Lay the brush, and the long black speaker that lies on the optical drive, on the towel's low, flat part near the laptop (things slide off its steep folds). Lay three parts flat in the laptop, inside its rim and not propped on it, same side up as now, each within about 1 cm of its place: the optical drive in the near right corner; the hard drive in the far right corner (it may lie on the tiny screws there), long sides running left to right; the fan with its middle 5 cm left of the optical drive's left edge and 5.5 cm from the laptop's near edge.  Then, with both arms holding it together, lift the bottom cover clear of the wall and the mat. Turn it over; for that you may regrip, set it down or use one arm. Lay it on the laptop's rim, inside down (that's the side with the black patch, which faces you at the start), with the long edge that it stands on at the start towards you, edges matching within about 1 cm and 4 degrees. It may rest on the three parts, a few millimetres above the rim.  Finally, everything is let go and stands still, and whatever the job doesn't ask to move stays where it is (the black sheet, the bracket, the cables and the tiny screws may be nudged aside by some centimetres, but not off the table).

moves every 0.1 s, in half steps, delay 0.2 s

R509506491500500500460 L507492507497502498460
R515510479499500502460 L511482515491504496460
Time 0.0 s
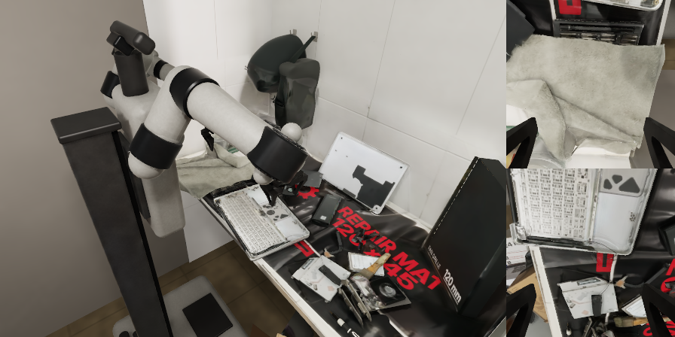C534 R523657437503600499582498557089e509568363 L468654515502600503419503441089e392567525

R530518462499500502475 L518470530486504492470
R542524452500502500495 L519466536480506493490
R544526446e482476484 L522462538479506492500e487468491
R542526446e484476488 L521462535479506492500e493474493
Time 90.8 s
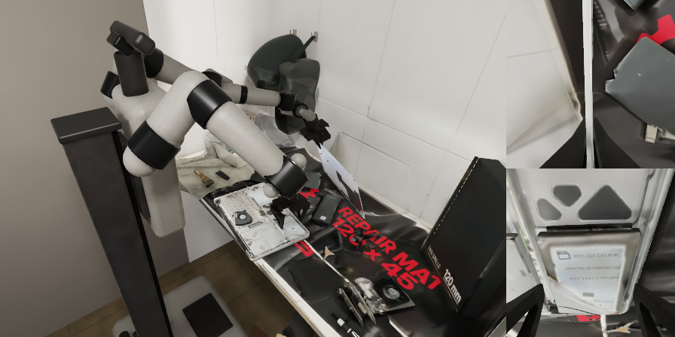C534 R532691447510598483589499546075e516596387 L567658520540592499411539474005e462588501

R515416489503502500500
R527422487508502499500
R536436481516504502500
R546442484522504501500
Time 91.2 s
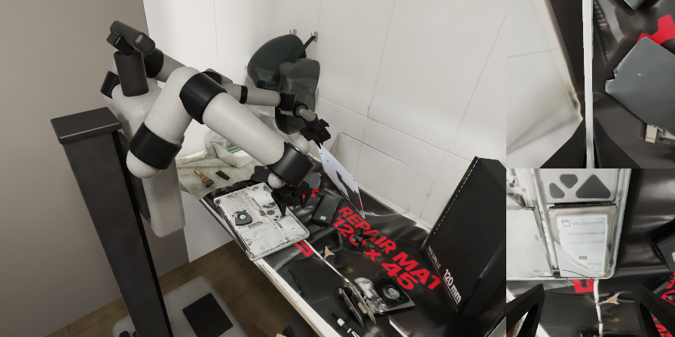C534 R534677447511598486588497547075e517587383 L567659520540592499411539474005e462588501

R554454477523504499500
R550466472523502502500
R550466475526502502500
R552464476526504499500
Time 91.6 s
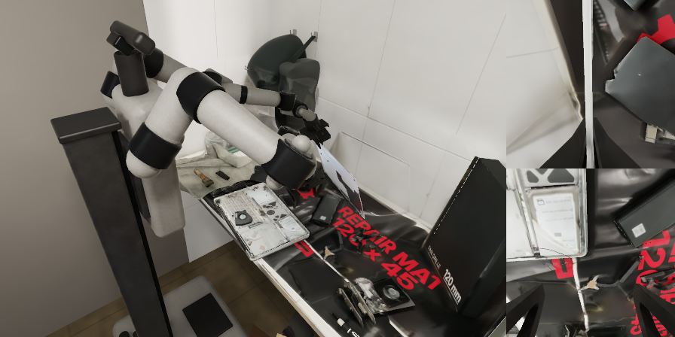C534 R543664446511599503589489545075e515579372 L567659520540592499411539474005e462588501

R550464475524504500500
R551464478526502502500
R557464480527504500500
R558466475526504499500
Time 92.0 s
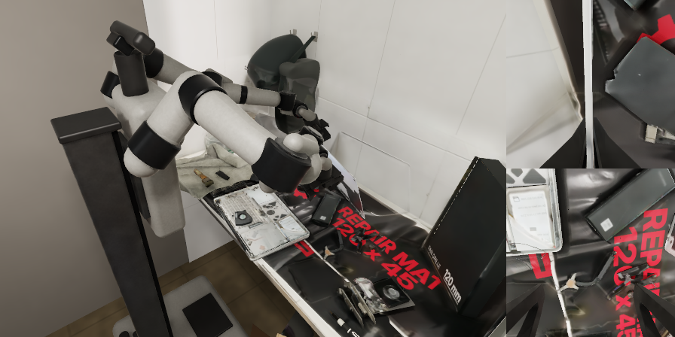C534 R554656444510597523589481542075e511573362 L567659520540592499411539474005e462588501

R556468484524504500500
R560466492527504500500
R560472506527502500500
R559480513524502500500
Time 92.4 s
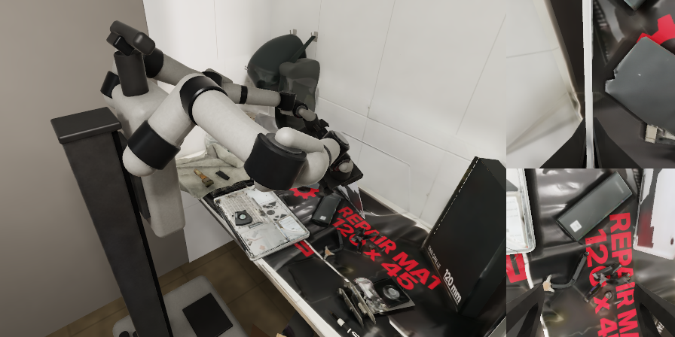C534 R565648442511590542589472536075e508569358 L567659520540592499411539474005e462588501

R553492533523502502500
R542502548522500504500
R530516551518500503500
R522526548512500504500
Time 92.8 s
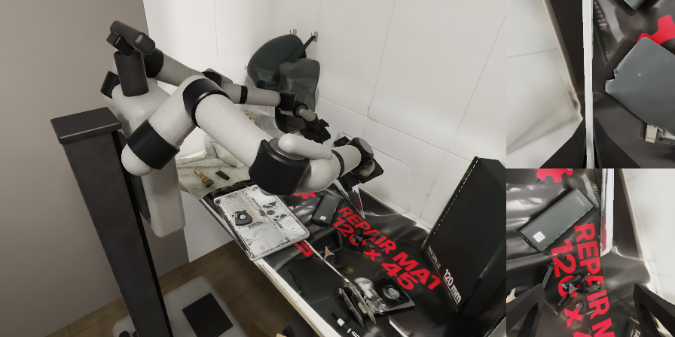C534 R579643445513581557589465529075e510573360 L567659520540592499411539474005e462588501

R513532544506498502500
R506536539
R498524523
R497520518
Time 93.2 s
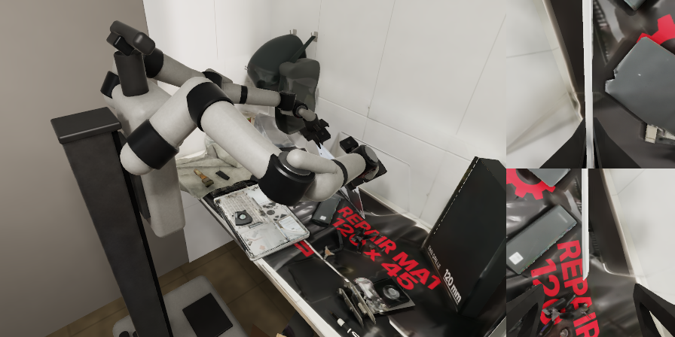C534 R584648454514576563589463526075e514582365 L567659520540592499411539474005e462588501

R501522516
R501524518
R496518512
R500514507
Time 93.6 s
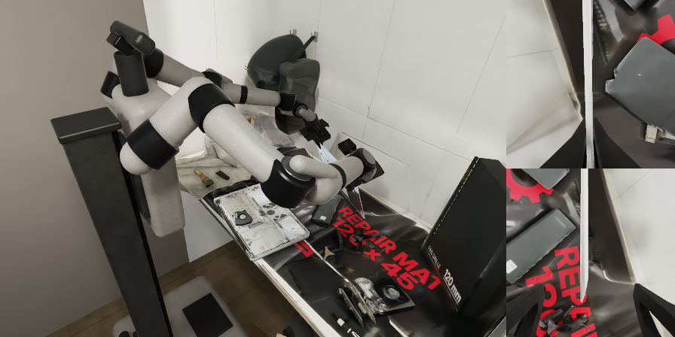C534 R584652459513576564589462526075e515587368 L567659520540592499411539474005e462588501

R504514505
R501514506
R499514504
R500512503
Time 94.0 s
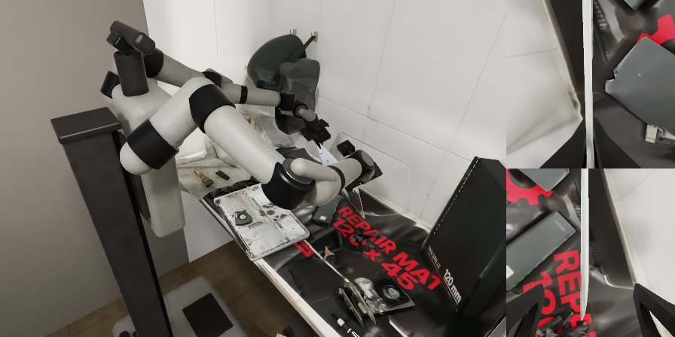C534 R584654461513576564589462527075e516589371 L567659520540592499411539474005e462588501

R502512504
R501512506
R500510503
R498508499
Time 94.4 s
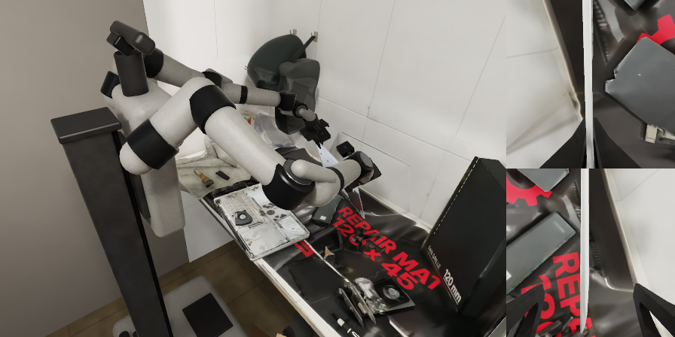C534 R585656462513576564589462527075e516591372 L567659520540592499411539474005e462588501

R500504497
R501504496
R501504496
R500504497
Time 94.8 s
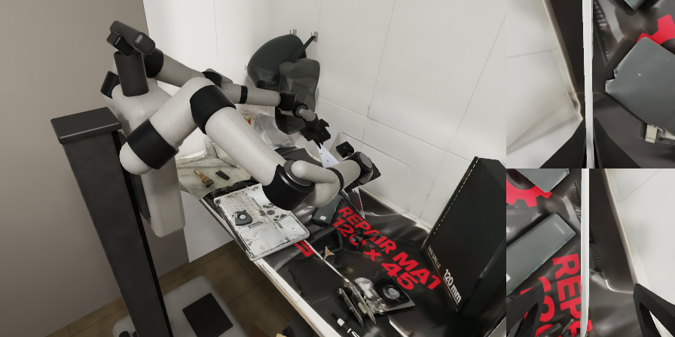C534 R585657463513576564589463527075e516592373 L567659520540592499411539474005e462588501

hold
hold
hold
hold
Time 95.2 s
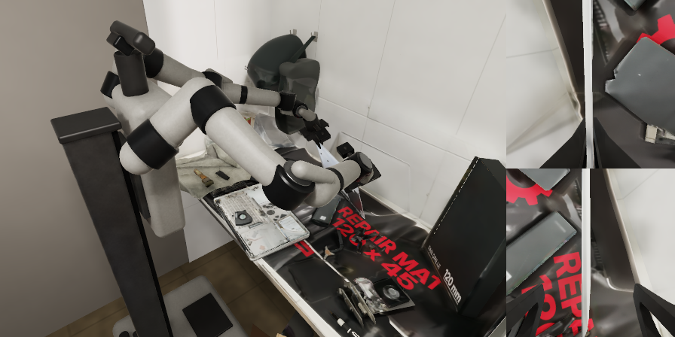C534 R585657462512576564589464527075e516592373 L567659520540592499411539474005e462588501

R500500500500500500460 L500500500500500500490
R500500500500500500460
R500500500500500500460
R500500500500500500461
R500500500500500500476
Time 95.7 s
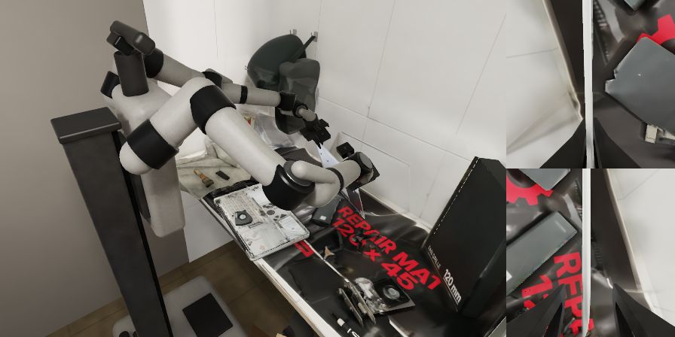C534 R585657462512576563589464527031e516592373 L567659520540592499411539474004e462588501

R502498501500500500495
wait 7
R503488500 L500490500
R504478501 L503478500
R509460501 L508458499
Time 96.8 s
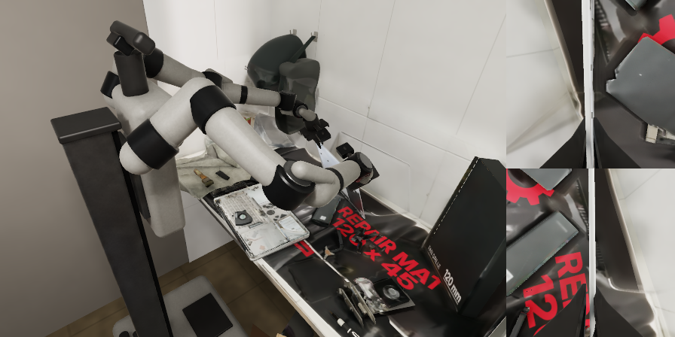C534 R584658462512577563589464527004e516592373 L568658520541591499412539474004e462588501

R515442503 L514442501
R513430499506502499496 L511424498506500499496
R506430495507502500496 L504418498507500500496
R490448490512500504496 L489422492512502504496
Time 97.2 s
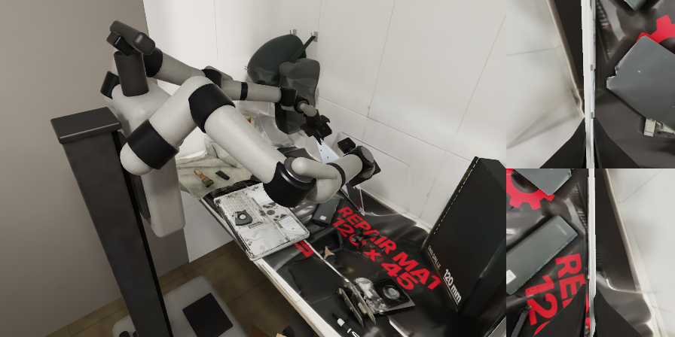C534 R585652463510577563590466527004e516589372 L568652521539592499411537473004e462585502

R478462486514498505496 L475428490515500506496
R469474485518498506496 L469434485517500507496
R468476486518500506496 L467436488518500506496
R466478485518500506496 L466436485520500507496
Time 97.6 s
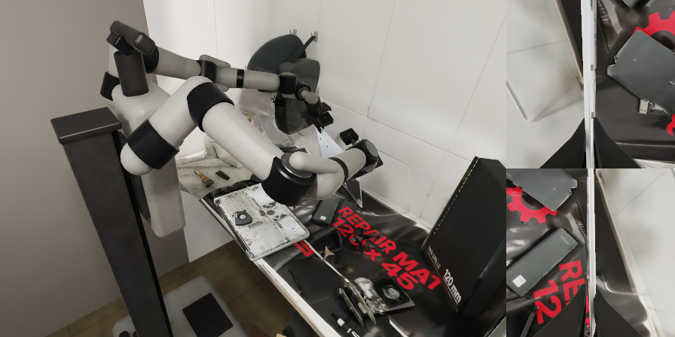C534 R582643461507572569591468525004e515584367 L564639518535593506410536476004e457578507

R466480485518498506496 L467434481518500506496
R465482484520500507496 L466436483520500507496
R461484486519500509496 L465438480519500509496
R461482489520500507496 L465440477519500509496
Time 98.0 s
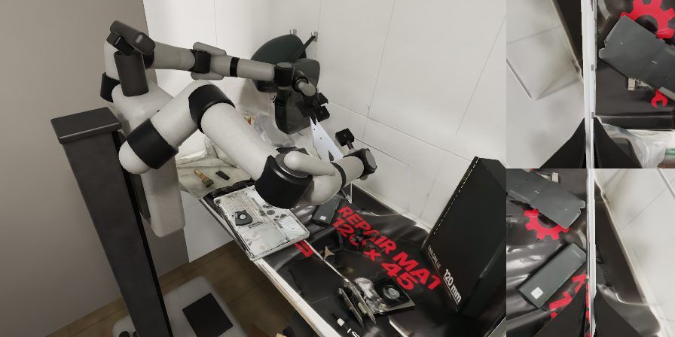C534 R574640458503564577593470522004e512580361 L557628514530594518408533479004e453569509

R462482487518500506496 L468438476518500506496
R477488494512500504496 L482458484510502503496
R479488495510500503496 L485462487510502503496
R472490494511500505496 L479462485512500504496
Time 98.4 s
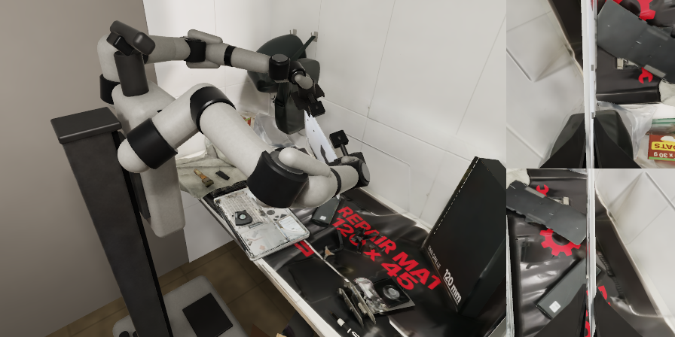C534 R567638455499554584594473519004e509576357 L550618510524593529406530483004e450560508

R475484494514500505496 L479460482513500507496
R488490496509500501496 L491472489508502503496
R490490497507500500496 L491478491507502500496
R485492497508500503496 L487480491506500502496
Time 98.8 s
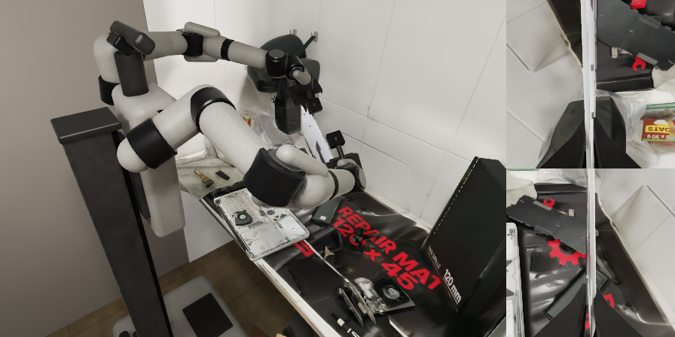C534 R563636455497549587595474518004e508574355 L546612508521591535405528484004e449555507

R486490499508500503496 L488478489508500503496
R490490500506500502496 L491480491506502502496
R491492499506502502496 L493482493
R491494499506502502496 L494484491504502501496e498476486
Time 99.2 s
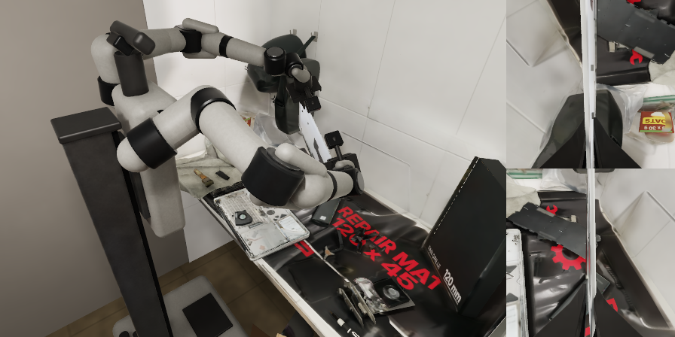C534 R560635454496545589595475517004e507573354 L544609506519590538405527485005e448552506

R491494499506500502496 L494484491504500501496e499474482
R494490498506502499496 L497482493506500499496
R495492496506502499496 L500482493
R497494498 L500488497
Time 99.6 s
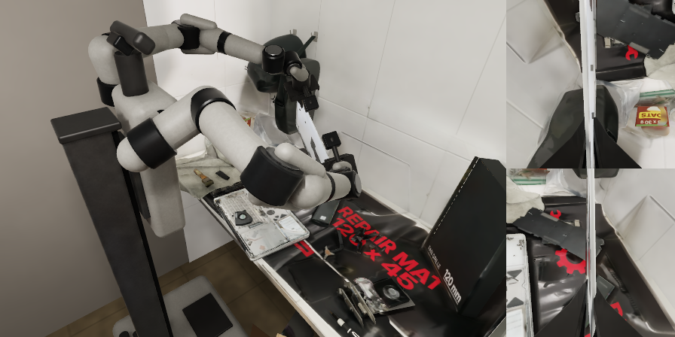C534 R558635454495543590596476517004e507573354 L542608506518590540404525485005e447549504

R498496499 L498492499
R498496499 L501492498
R498496499 L502494497
R500496500 L502492497
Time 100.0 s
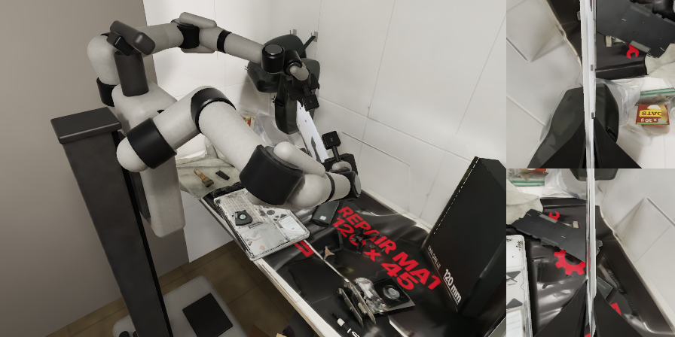C534 R558634454495542590596475516004e506572354 L542607505518590541404526485005e447548504

R500496500 L501492498
L501496498
hold
hold
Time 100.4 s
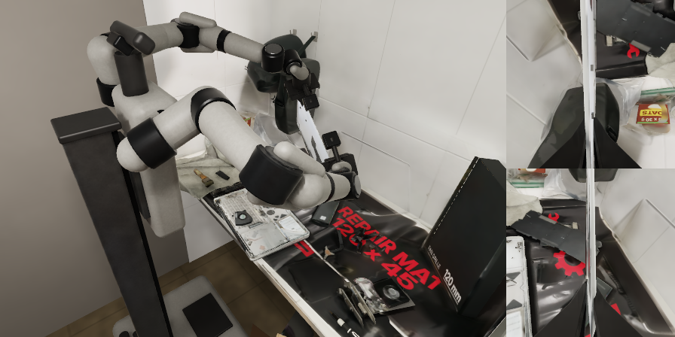C534 R558634454496541591596475516004e506572354 L542606505518589541405526486005e447547503

hold
R500500500500500500540
R500500500500500500540
R500500500500500500536
R500500500500500500516
R500500500500500500505
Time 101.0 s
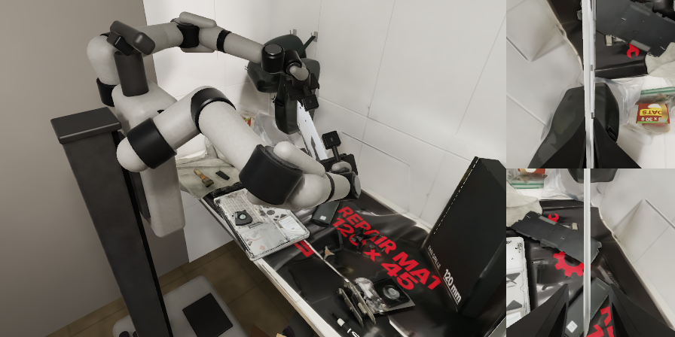C534 R558634454496541591596476516039e506572354 L542606505518589541404526486004e447547503

hold
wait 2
R500496490
R501490478
R501484461
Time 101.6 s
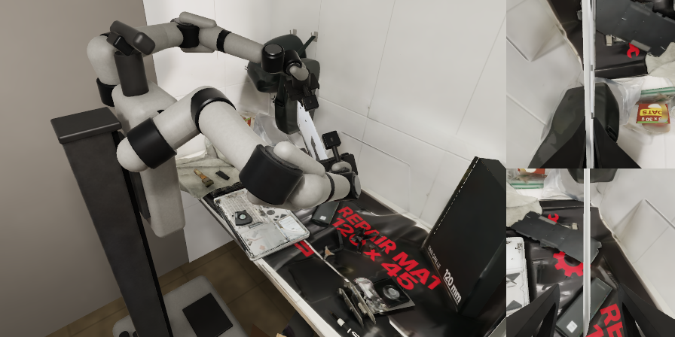C534 R558634454496541591596475515049e506571353 L542606505518589541404526486004e447547503

R499480450
R498478444
R501478444 Le501488488
R501482464496492502500 L498498499502508501496e494486495
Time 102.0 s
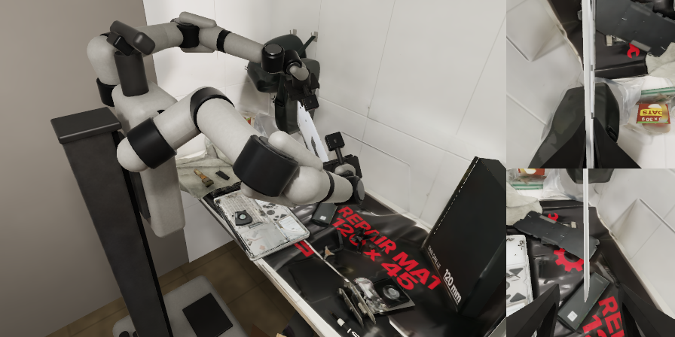C534 R559630446497540591596476514049e504566352 L542606505518589541404526486004e447547503

R502486484495490504500 L496494502503516502496
R499482492495484504500 L491496499502528504496
R501474491494478505500 L487492508502534504496
R507470490492478504500 L487488511503536502496
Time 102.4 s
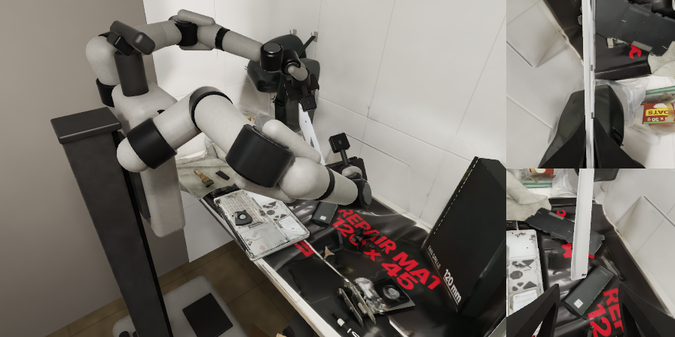C534 R558627439491542590596478520049e502562351 L542606503521589540403524495004e445546504

R503472492494478505500 L490488507502536501496
R500474493494478505500 L488490503500538503496
R501476491493478507500 L488490503500538503496
R498474496493478507500 L486494505502536504496
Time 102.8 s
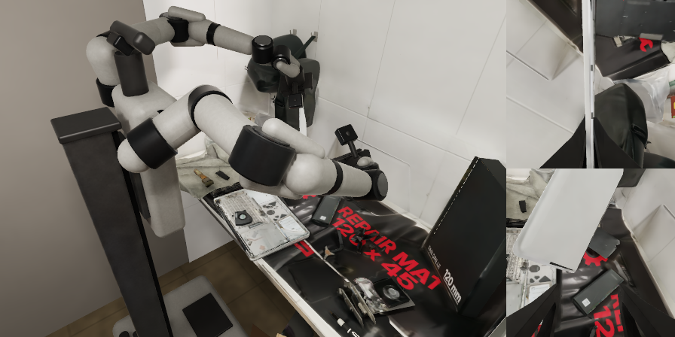C534 R558622437476546586592482536049e503562352 L540604503529589534405522522004e438544508

R497474498494478505500 L486496502500536503496
R490474503494478505500 L484498498499538504496
R490476507493478507500 L484498498499536504496
R484478515493478507500 L482500497500536503496
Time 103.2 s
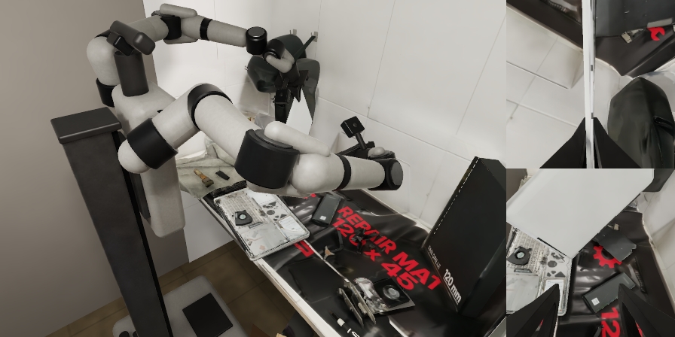C534 R558617436461549578586488550049e505564353 L537601503536590526415520549004e432543511

R481480519494478505500 L482498497500536503496
R475482524494478505500 L479498495499536504496
R476484527494480505500 L479500492499536504496
R473486530494482505500 L477502491500536503496
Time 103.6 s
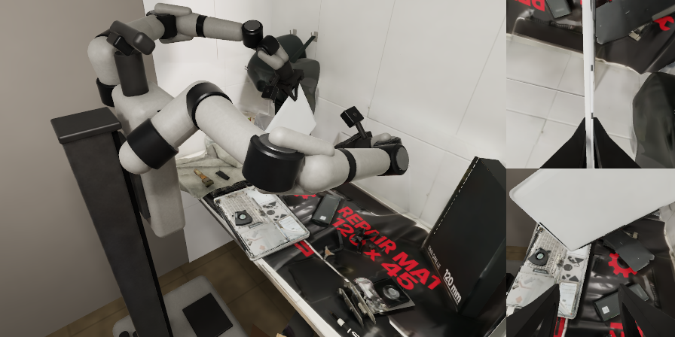C534 R555613439448550569578494563049e507567355 L534600501540590517432517571004e428543513

R472488532495482504500 L475502490499536502496
R469488532496484505500 L475500484499536502496
R469490532496484505500 L472500480500538503496
R470492530496486502500 L469502478500538503496
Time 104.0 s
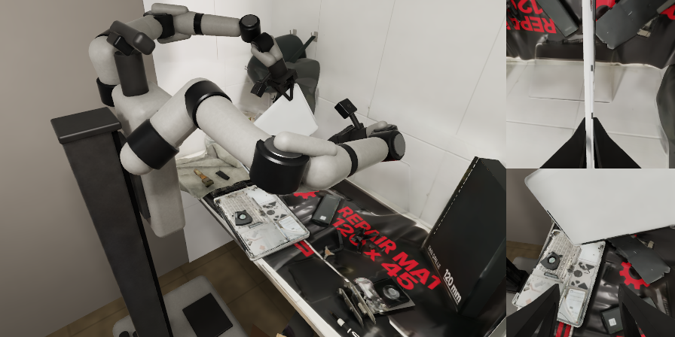C534 R550610444439550561570498571049e510570358 L530599499542590507454515587004e426543515

R471492533496486502500 L469504475498538503496
R471490533496486502500 L467504474499538504496
R471492533495488504500 L466504473500536503496
R469492532495488504500 L464504469499538502496
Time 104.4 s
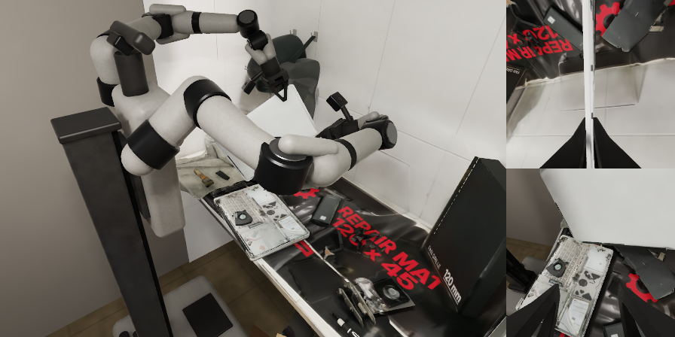C534 R545609451433550555564501577049e512573361 L524598495542591497480512597004e424544516

R470492530496486502500 L461506469498538503496e496528519
R468496531496486505500 L461508472499538504496
R468496531496486505500e512496528 L461510469499538504496
R468496531495486504500e510492530 L462510467499538504496
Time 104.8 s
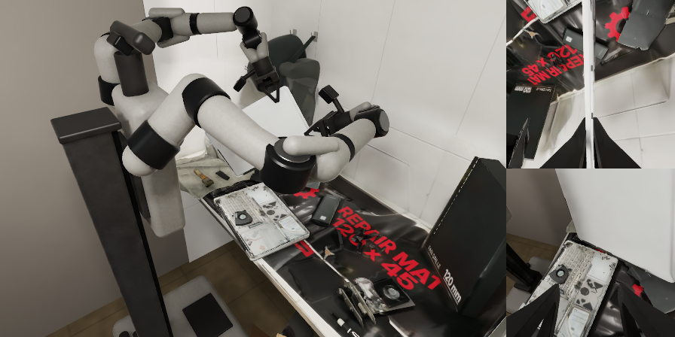C534 R540607457429551549558503581049e514575365 L518597489540591488508510599004e423548519

R475488531497488500500 L460508466499538504496
R475486531496488502500 L460510466499538504496
R473494530495486504500 L460510463499540504496
R474502523496492502500 L474510474496524505496e505522506
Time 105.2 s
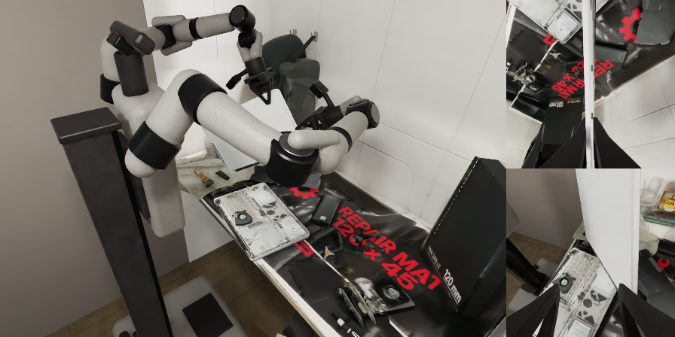C534 R533606464424550542551506586049e516575370 L511597484535591480534507594004e424555522

R476510512 L489512485494508505496e494490498
R473518510 L496504495
R469524515e497488500
R465526514e498486503 L496502495
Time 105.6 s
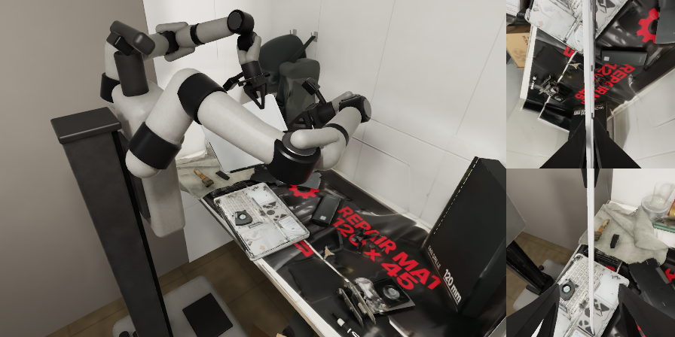C534 R528607468422549538547507588049e517576373 L507599480530592474547509588004e425559524

R472516514 L496502495e490476493
R481504513 L498502496e487470491
R488502506
R488508503
